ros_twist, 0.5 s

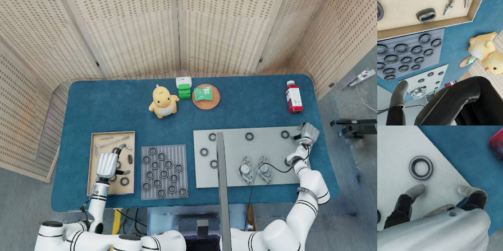R 496 -531 28, 17 19 -97, 73 -68 0, 55, tips 24 92 124, 19 137 143, -2 80 88, -16 86 79, -35 85 78. L 360 317 178, 40 -61 -68, 90 12 42, 102, tips -9 63 143, -4 154 153, 10 74 84, 22 85 73, 39 88 65. Camera 58 49 1342, 36 -2 -93, -4 -100 0

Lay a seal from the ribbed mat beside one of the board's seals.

right_twist: {linear: {x: -0.033, y: 0.221, z: 0.052}, angular: {x: 0.01, y: 0.00, z: 0.67}}
right_gripper: {position: 0.061}
right_thumb: {thumb_x: 0.000, thumb_y: 0.000, thumb_z: 0.000}
right_index: {index_x: 0.000, index_y: 0.000, index_z: 0.000}
right_middle: {middle_x: 0.000, middle_y: 0.000, middle_z: 0.000}
right_ring: {ring_x: 0.000, ring_y: 0.000, ring_z: 0.000}
right_little: {little_x: 0.000, little_y: 0.000, little_z: 0.000}
left_twist: {linear: {x: 0.000, y: 0.000, z: 0.000}, angular: {x: 0.00, y: 0.00, z: 0.00}}
left_gripper: {position: 0.102}
left_thumb: {thumb_x: 0.000, thumb_y: 0.000, thumb_z: 0.000}
left_index: {index_x: 0.000, index_y: 0.000, index_z: 0.000}
left_middle: {middle_x: 0.000, middle_y: 0.000, middle_z: 0.000}
left_ring: {ring_x: 0.000, ring_y: 0.000, ring_z: 0.000}
left_little: {little_x: 0.000, little_y: 0.000, little_z: 0.000}
